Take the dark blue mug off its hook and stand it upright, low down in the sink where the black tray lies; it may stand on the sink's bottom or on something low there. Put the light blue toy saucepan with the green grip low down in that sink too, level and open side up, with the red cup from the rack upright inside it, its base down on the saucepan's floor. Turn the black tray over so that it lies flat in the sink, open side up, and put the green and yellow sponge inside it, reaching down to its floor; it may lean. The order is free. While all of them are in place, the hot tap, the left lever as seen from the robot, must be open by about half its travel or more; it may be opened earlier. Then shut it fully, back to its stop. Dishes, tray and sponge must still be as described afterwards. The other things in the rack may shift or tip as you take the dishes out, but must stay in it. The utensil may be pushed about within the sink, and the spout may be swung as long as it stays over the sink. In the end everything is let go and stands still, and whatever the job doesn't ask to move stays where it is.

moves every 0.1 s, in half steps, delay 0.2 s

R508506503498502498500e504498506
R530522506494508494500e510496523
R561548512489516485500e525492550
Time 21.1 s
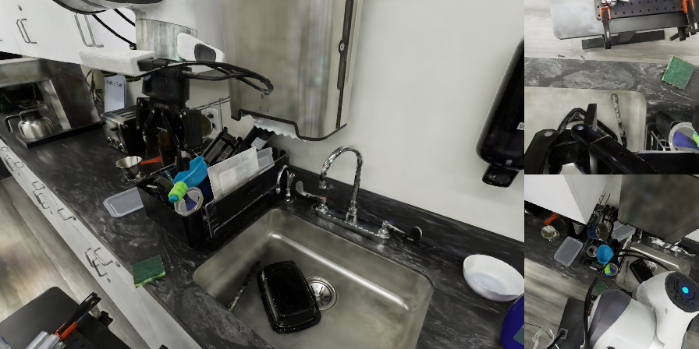C530 R456558356484597481421499561088e384478283

R601582519484526477500e545490579
R633618523480532471500e569492607
R653654524478536466500e594500627
R661686525478536466500e621512637
R657714527484536469500e645528634
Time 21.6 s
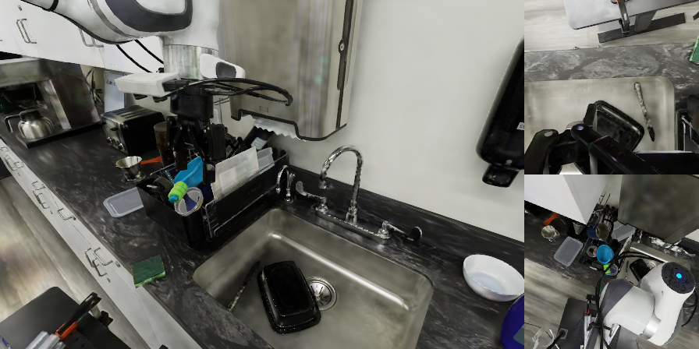C530 R469570358493597477429512570088e390478292

R640738528492534475500e664548625
R618754532499532480500e679568608
R590762538509532487500e687588585
R559760548520532493500e686604559
R528748558528532500500e678614534
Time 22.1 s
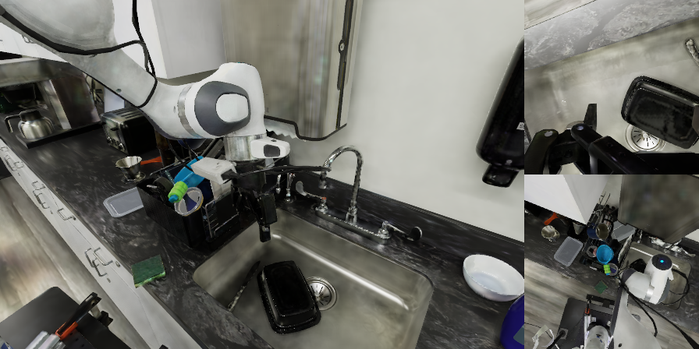C530 R494611361505595470449528581088e414484314

R502722564534534504500e662618511
R483690569536532506500e639614495
R475652568536530508500e613604484
R476610562532526508500e587586482
R487570549524520506500e557560482
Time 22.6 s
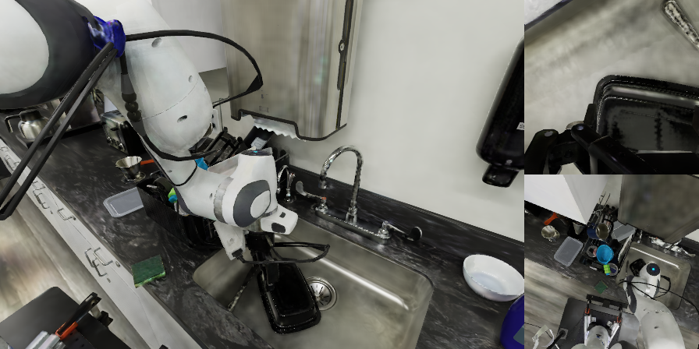C530 R495655369500599487465513593088e443502320

R498534532514514503500e533536488
R507510520506508500500
R509498515504506498500
R507494511
R506496506
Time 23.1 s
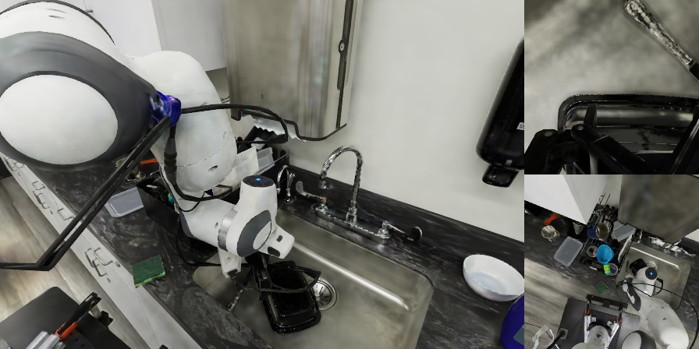C530 R492667375495600498473501596088e453512318

R504496504
R504498502
hold
hold
hold
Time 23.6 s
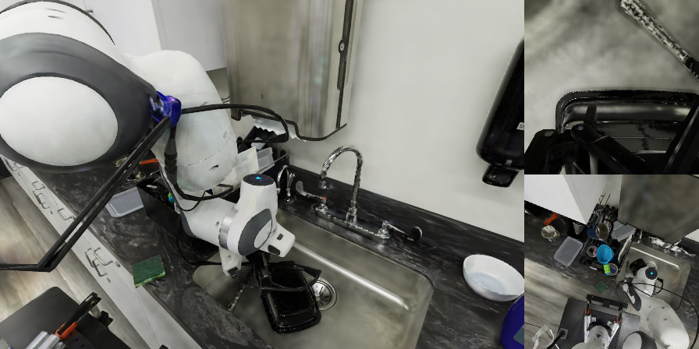C530 R492667376496600499474500597088e453512318

hold
hold
R498522500500500500494
R498544500500500500494
R500566500498500500488
R504584498498500500493
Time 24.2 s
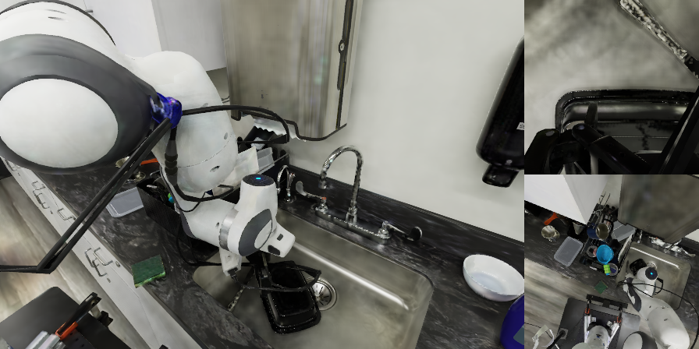C530 R492667377496600500475499597084e454513318

R514586501498498498489
R522582505498496498495
R540558509498484496500
R555534510498472494500
R566516506499458492500
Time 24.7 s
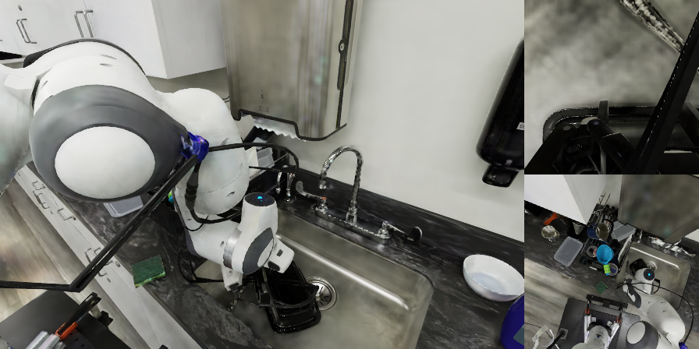C530 R492680376495600500474498597069e459522320

R568508501499450492500
R569506493496446494500
R567506487496446498500
R565506490496444500500
R565506494496444500500
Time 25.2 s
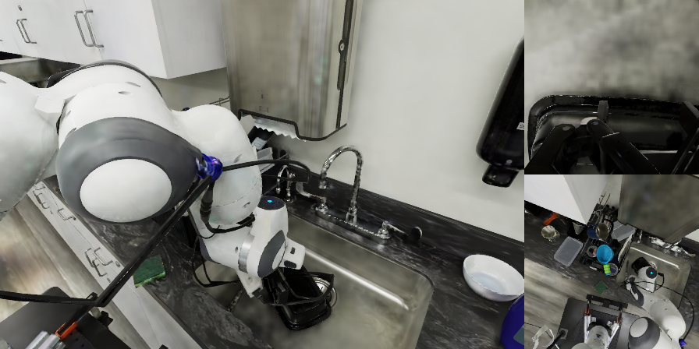C530 R503682379500600502453499588070e462528320

R562508498498448500500
R558508504498456500500
R544508505498464500500
R536508508496474500500
R525508510496482502500
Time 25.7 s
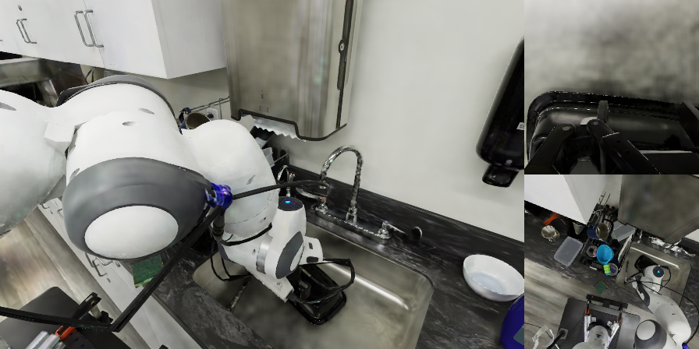C530 R514682379502600503430499571070e465532315

R521508511496486502500
R517506509496488502500
R514506507496490502500
R515504513496490502500
R517504517498492502500
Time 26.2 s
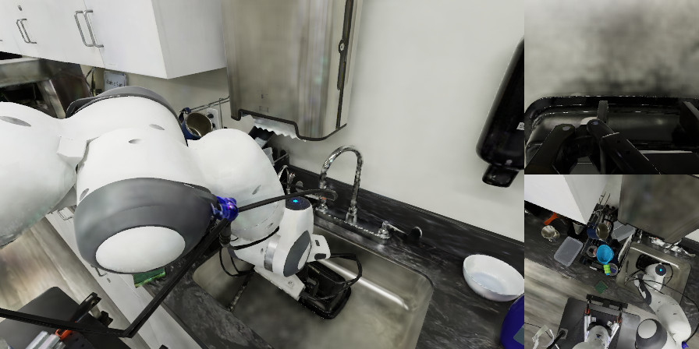C530 R519683380503600504425500566070e466536314

R517504521498492502500
R517502521500492502500
R516502523500492500500
R516502523502492500500
R516502523502492500500
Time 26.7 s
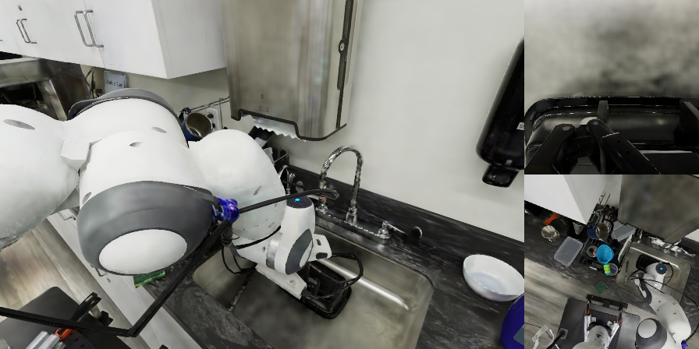C530 R519683380502600502425500566070e466536314

R516502523502492500500
R516502523502492500500
R516502523502492500500
R516502523502492500500
R520484527504492498500
R522468532506492496500
R528450536508492495500
R531432542511494493500
R537418549515494489500
R542408555517492485500
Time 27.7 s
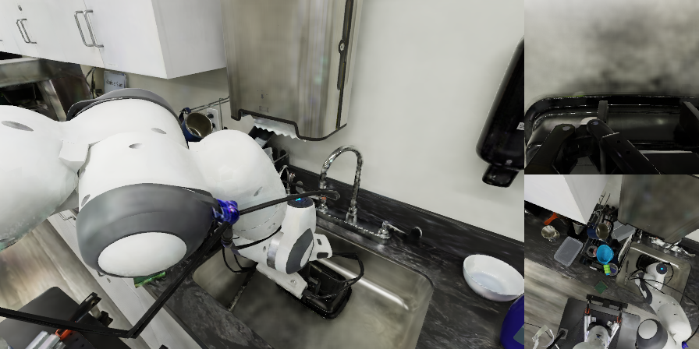C530 R520682380502600502425500566070e466536314

R548408563519492481500
R551412570523492480500
R555420576528494476500
R557428580530494476500
R558440584532494474500
